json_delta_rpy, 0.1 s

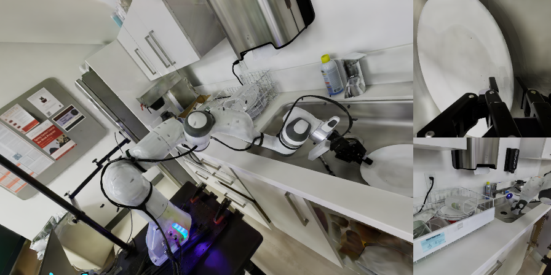R 658 -416 -121, -1 -70 -71, 1 71 -70, 26. Camera 82 -744 615, 31 85 -43, 66 -51 -55

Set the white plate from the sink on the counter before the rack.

{"arm": {"position": {"x": 0.4, "y": -0.4, "z": -0.2}, "rotation": {"roll": 0.0, "pitch": -0.2, "yaw": -0.1}, "grip": 0.27}}
